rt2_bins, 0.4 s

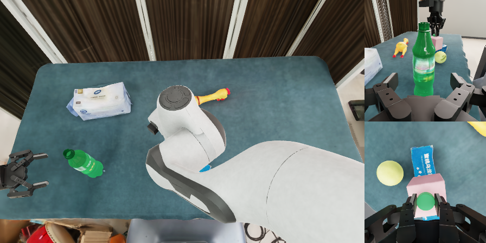R 443 7 146, -2 0 -100, 79 -62 -1, 29. L 364 441 161, 30 -92 -25, -95 -31 1, 85. Camera 208 -25 866, 43 4 -90, 3 -100 -3

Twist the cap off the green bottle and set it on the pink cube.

0 128 127 127 128 128 127 255 128 128 128 128 129 128 1
